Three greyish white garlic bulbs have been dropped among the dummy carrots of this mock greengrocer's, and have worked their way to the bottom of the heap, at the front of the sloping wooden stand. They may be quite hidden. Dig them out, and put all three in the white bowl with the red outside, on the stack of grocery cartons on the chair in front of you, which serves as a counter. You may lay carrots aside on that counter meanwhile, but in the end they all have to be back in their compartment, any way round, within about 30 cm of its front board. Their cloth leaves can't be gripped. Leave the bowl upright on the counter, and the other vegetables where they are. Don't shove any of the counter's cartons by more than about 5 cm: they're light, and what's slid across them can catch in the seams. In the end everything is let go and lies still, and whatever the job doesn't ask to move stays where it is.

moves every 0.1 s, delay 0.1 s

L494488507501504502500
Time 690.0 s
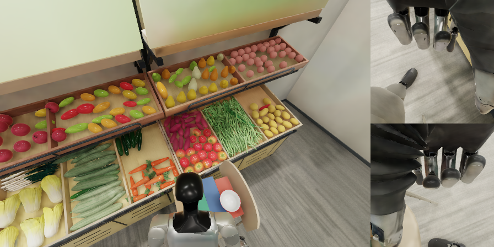C551 R575818257446580526417445497072e556732243 L450820249564573524425566497073e460732237

L489477514502507504500
L481460528504514508500
L475450537505517510500
L472443542506520511500
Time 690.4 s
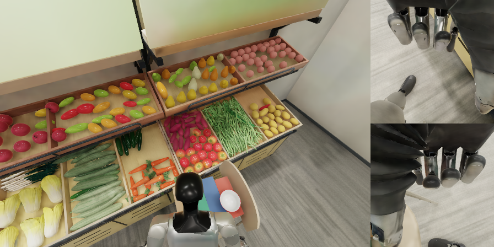C551 R575818257446580526417445497072e556732243 L445811252562577518422562504073e459726231

L474442543507519511500
L473442546507520512500
L474442546507520512500
L476444552508521513500
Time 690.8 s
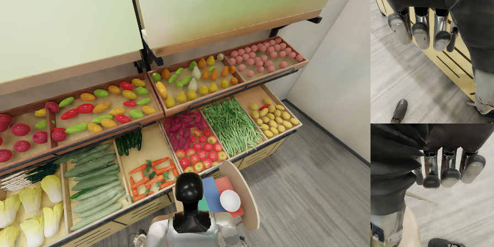C551 R575818257446580526417445497072e556732243 L436791264555583509418551526073e452715226

L479446555508521514500
L485452562508522515500
L489455565508523515500
L495463568508522515493
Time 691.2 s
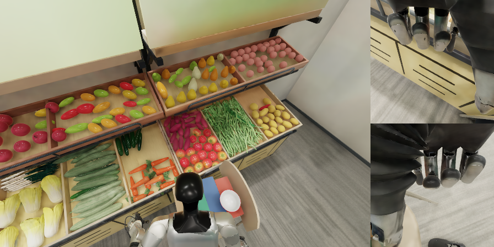C551 R575818257446580526417445497072e556732243 L430775282544590502422537550073e443710230

L500468569508521515493
L506476570507520515493
L511482569506520514500
L514489567506518513495
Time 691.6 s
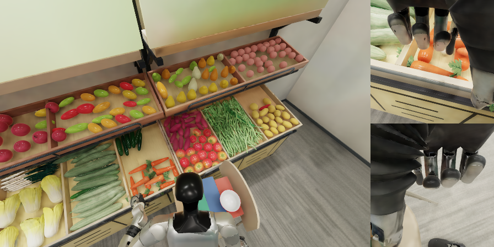C551 R575818257446580526417445497072e556732243 L431766307530595500434521572066e432713245

L514493565505517513500
L514495562505516513495
L513498557503516513500
L509497546503513511500
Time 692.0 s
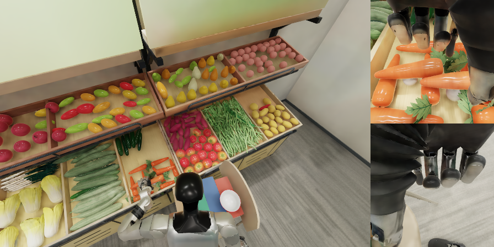C551 R575818257446580526417445497072e556732243 L437764331517598501449508586060e429717266

L507497537502511509500
L502495522503507506500
L500493513503504503500
L500491508504502502500
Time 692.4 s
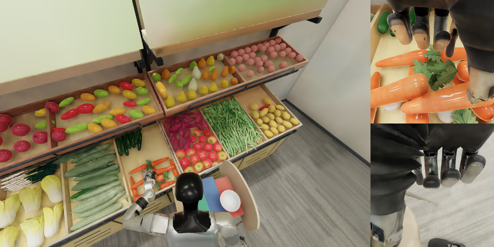C551 R575818257446580526417445497072e556732243 L439765340509600498459506591060e430719276

L500488510505501501500
L500488510505501501500
L500487511505501501500
L500489509505500501500
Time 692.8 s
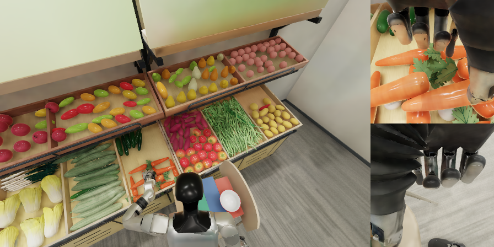C551 R575818257446580526417445497072e556732243 L439765340509600498459505591060e430719276

L500492506503500501500
L499495503
L499498501
hold
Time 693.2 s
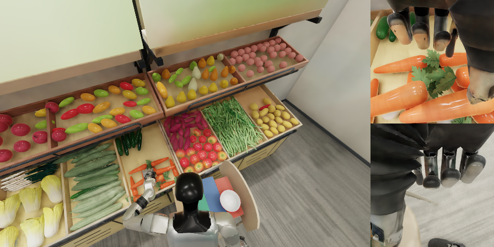C551 R575818257446580526417445497072e556732243 L440763342508600501460502592060e430718276

hold
hold
L502511500
L504522500
L505533500
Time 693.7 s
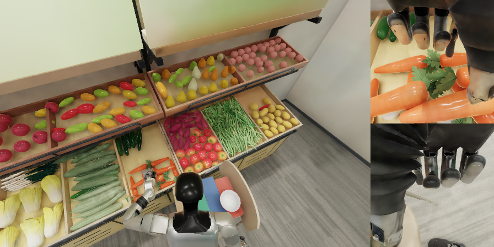C551 R575818257446580526417445497072e556732243 L440765343508600502459502591060e431719276

L507539499
L504534500
L504529500
L503523500
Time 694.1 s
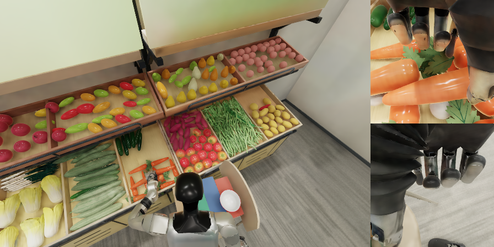C551 R575818257446580526417445497072e556732243 L441776343508600502459502591060e435725277

L504521499
L503514499
L503508499
L504503500500501499460
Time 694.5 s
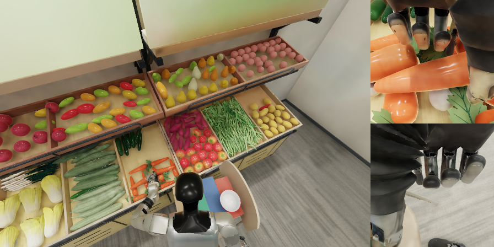C551 R575818257446580526417445497072e556732243 L441781343507600502458501591060e438728277

L505503499500501499460
L505503499500501499465
L504502499500501499472
L503502499499501499472
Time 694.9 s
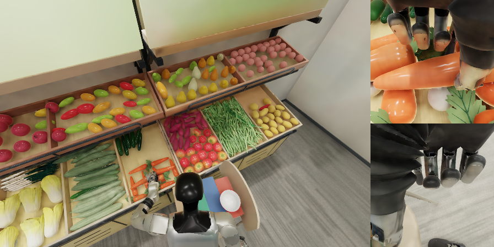C551 R575818257446580526417445497072e556732243 L441782343507600502459501591032e438728277

L503502499499501499472
L501493499
L501484498
L501472499
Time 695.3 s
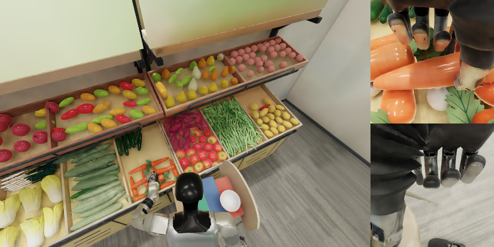C551 R575818257446580526417445497072e556732243 L442781343508600501460502592032e437727277

L498465501
L498468502
L499475501
L499485501
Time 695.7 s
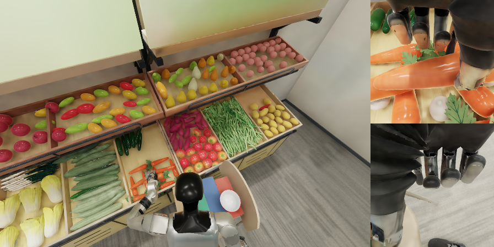C551 R575818257446580526417445497072e556732243 L442771342508600501461502592032e434723277

L498492501
L497496501
L497497501
L497497501
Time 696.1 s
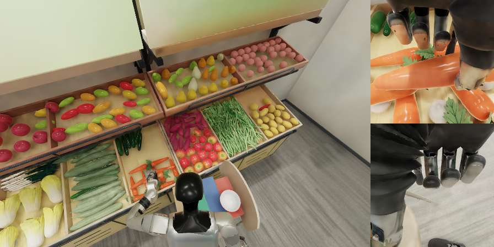C551 R575818257446580526417445497072e556732243 L442769342508600501461503592032e433722277

L497497501
L498498501
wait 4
L494500511502498502490
L487500522505497503490
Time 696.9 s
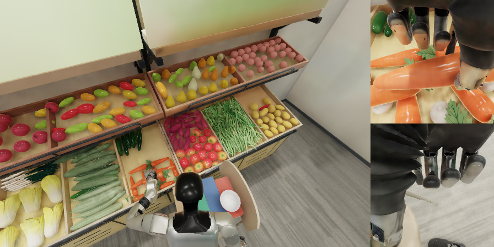C551 R575818257446580526417445497072e556732243 L442768343508600502460502591032e433722278

L478501539508495506490
L472503548509494507490
L473516543508495507490
L476529532505496507490
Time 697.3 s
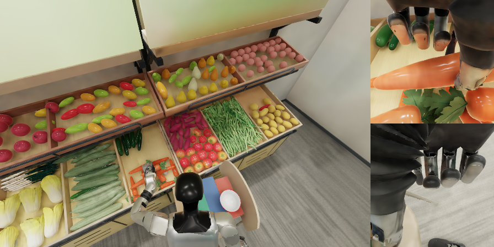C551 R575818257446580526417445497072e556732243 L434767358503599513453490588032e438724285

L486536514501499505490
L494533504499500504490
L498527498499502503490
L502522499
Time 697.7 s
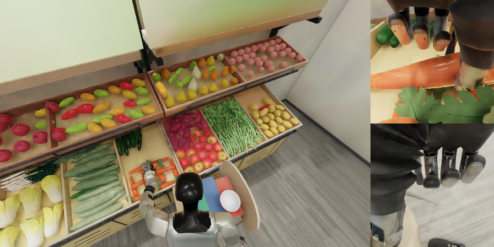C551 R575818257446580526417445497072e556732243 L429777363498599516450485585032e446726293

L502513500500502501525
L503507500499502501525
L503504499499502501517
L505502501
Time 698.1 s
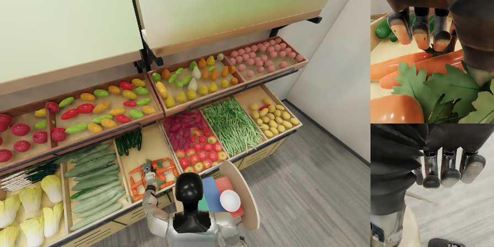C551 R575818257446580526417445497072e556732243 L428781363497599516450484585047e449727296

L506501502
L506501501
L505500502
L503500502
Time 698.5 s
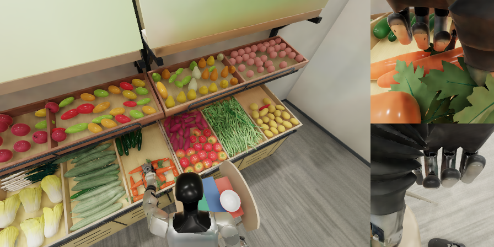C551 R575818257446580526417445497072e556732243 L429781363497599517452484586048e450727296

hold
hold
hold
hold
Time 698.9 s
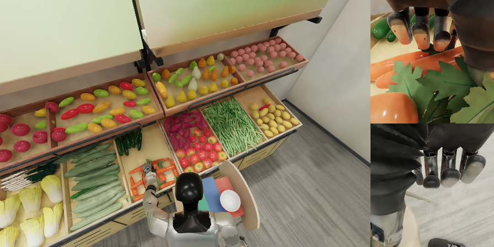C551 R575818257446580526417445497072e556732243 L429782363497599516452484586048e450727296

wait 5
L500488499
L500476498
L503458491
L508449485501498499500
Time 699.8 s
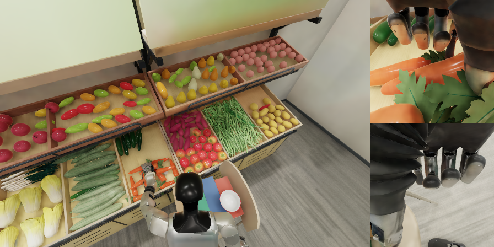C551 R575818257446580526417445497072e556732243 L429777362496599515453485587048e445727292

L513464469501496501500
L521484457501495501500
L518508455501494502500
L511517463502494503500
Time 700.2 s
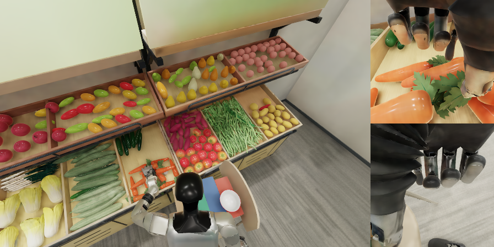C551 R575818257446580526417445497072e556732243 L435771349496599512451487586048e438727281

L507519474502496503505
L503516480501497503505
L499507490501498502500
L498502495
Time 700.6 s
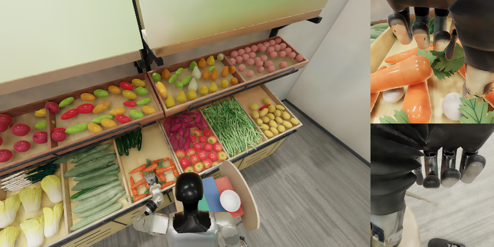C551 R575818257446580526417445497072e556732243 L439777340493599513448486584051e440731275

L496500498
L496500497
L496500497
L496500498
L497499499
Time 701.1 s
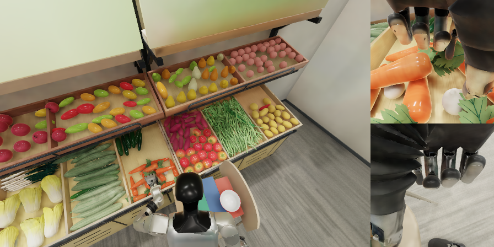C551 R575818257446580526417445497072e556732243 L439777340493599513447485584051e440731274

L498499500
hold
hold
hold
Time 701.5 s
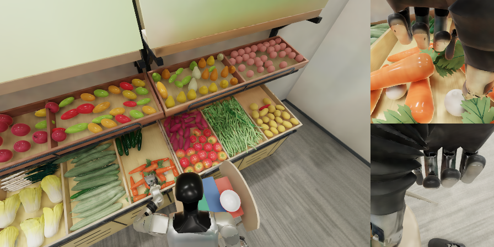C551 R575818257446580526417445497072e556732243 L438777340492599513447485583051e441732274

hold
L499513500
L498526501
L497534500
L497533500
L496527501
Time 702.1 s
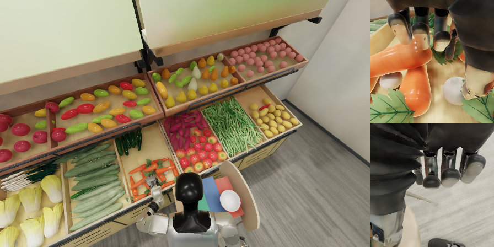C551 R575818257446580526417445497072e556732243 L438785340492599514447484583051e444734275

L497525501
L499516500
L500509499
L501503499499500499460
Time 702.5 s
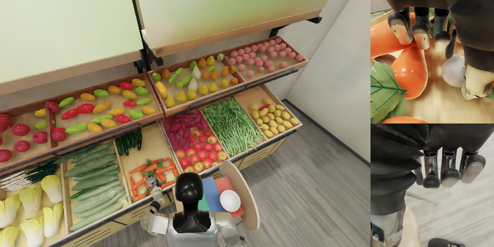C551 R575818257446580526417445497072e556732243 L437791340491599514447484583051e448736277

L502502500499500499460
L502502500499500499467
L502502499499500499469
L502502499499500499469
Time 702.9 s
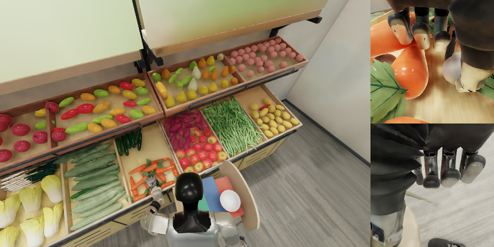C551 R575818257446580526417445497072e556732243 L437792341491599514447484583035e448736277

L502502499500500499469
L502502499
L501501500
hold
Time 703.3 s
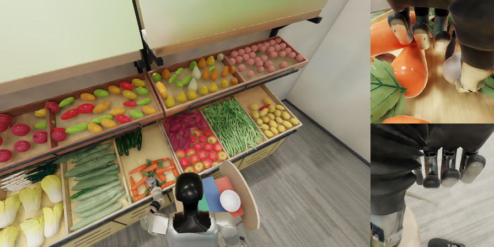C551 R575818257446580526417445497072e556732243 L437792341491599514447484583035e448736277

hold
L501488498
L502476496
L502452498501506501490
L500434502503512502490
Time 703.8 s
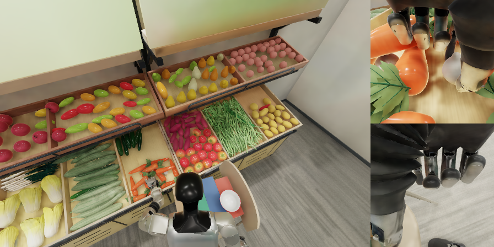C551 R575818257446580526417445497072e556732243 L438788338494599511447488584035e444734275

L511428504503519502490
L527431504503523500490
L547447504504523499490
L560464501504522500490
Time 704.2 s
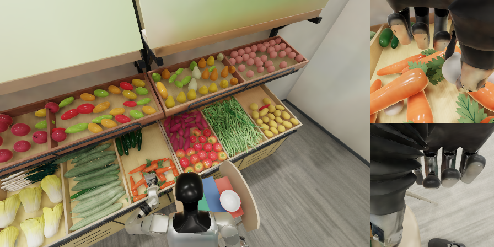C551 R575818257446580526417445497072e556732243 L443768338495599511467488594035e433724272

L569478500504521500490
L568483498503520501490
L568486496503520501490
L566486496503520502490
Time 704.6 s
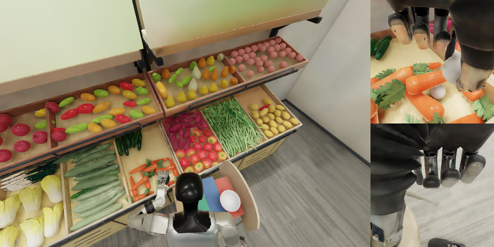C551 R575818257446580526417445497072e556732243 L467760338501599513493487599035e436725278

L566487494503520502490
L567488492503520501490
L566490489502520501490
L565490488503520501490
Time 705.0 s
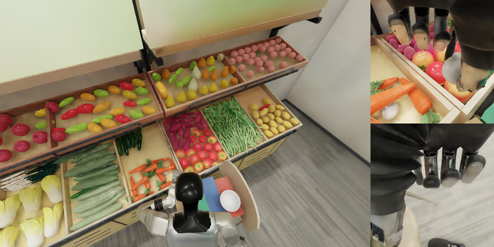C551 R575818257446580526417445497072e556732243 L492757336505599513518486597035e445730286

L564491486503520501490
L564493484503520501490
L565494481503520501490
L563496480503520501490
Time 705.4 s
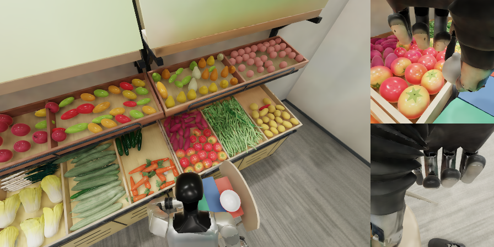C551 R575818257446580526417445497072e556732243 L516755331507599512542486590035e458734292

L563496477503520500490
L562497475502520500490
L561499472501520500490
L563499470501520499490
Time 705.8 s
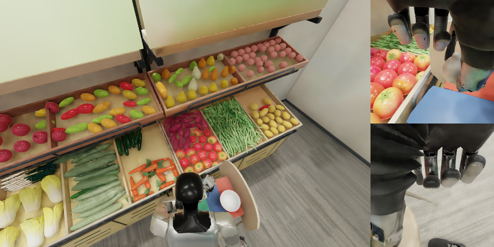C551 R575818257446580526417445497072e556732243 L539754322510599511563485576035e473734294

L559500472501519499490
L556500474501518499490
L543501481501514500490
L536498483501511499490
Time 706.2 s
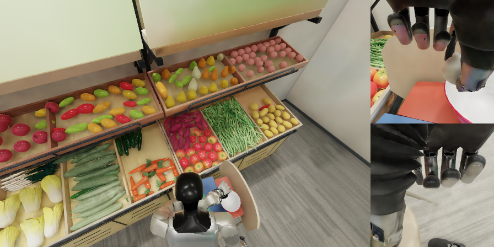C551 R575818257446580526417445497072e556732243 L559755313512599509578485560035e487732293

L519499492501505499490
L511496495500503498490
L505495499
L505493498
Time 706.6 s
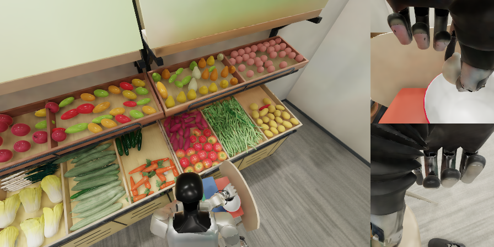C551 R575818257446580526417445497072e556732243 L565756310511599508582486555035e492730292

L505493499501500497490
L505492499501500497490
L503494500
L502495501
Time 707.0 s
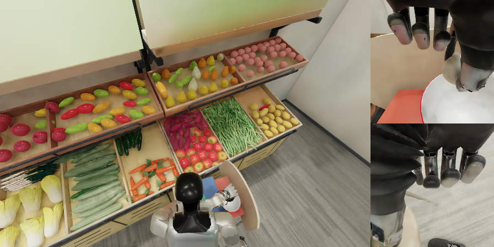C551 R575818257446580526417445497072e556732243 L566755309512599508583486554035e492730292

L502496500
L501498501
hold
hold
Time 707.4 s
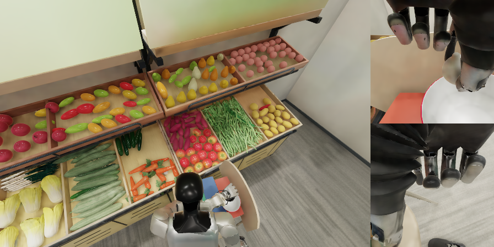C551 R575818257446580526417445497072e556732243 L566754310513599509582484554035e493730292

hold
L500510499
L501519498
L501530497
L501536496
L500533496
